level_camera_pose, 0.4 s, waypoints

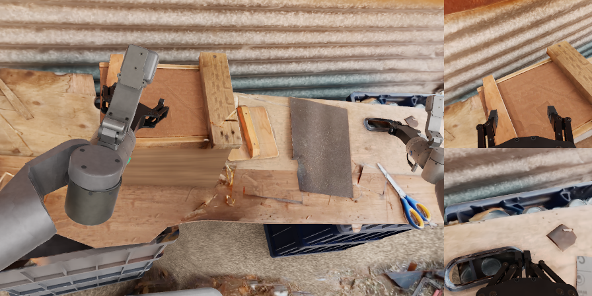R 782 849 539, 17 60 78, 99 -13 -11, 4. L 18 594 354, 19 53 83, 97 0 -23, 72. Camera 871, 25 88 41, 96 -27 0
R696712385517560578599487489004 L505649339519553583597500477072

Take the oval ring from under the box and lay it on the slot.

R696713385517560578599487489000 L482648332534553578591500459072
